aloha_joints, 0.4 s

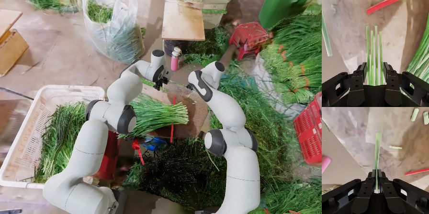R joints 6 70 14 -48 14 131 61, 817 -49 83, 16 44 -88, -96 28 -4, 4. L joints -9 58 -4 -62 5 123 47, 768 150 86, 4 0 -100, -96 27 -4, 32. Camera 12 -28 1130, 49 11 -86, 21 -98 -1
[-0.154, 1.018, -0.077, -1.085, 0.091, 2.140, 0.815, 0.37, 0.107, 1.228, 0.244, -0.829, 0.251, 2.284, 1.071, 0.04]

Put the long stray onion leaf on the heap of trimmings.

[-0.154, 1.013, -0.078, -1.093, 0.091, 2.140, 0.815, 0.37, 0.105, 1.223, 0.243, -0.835, 0.250, 2.280, 1.072, 0.00]
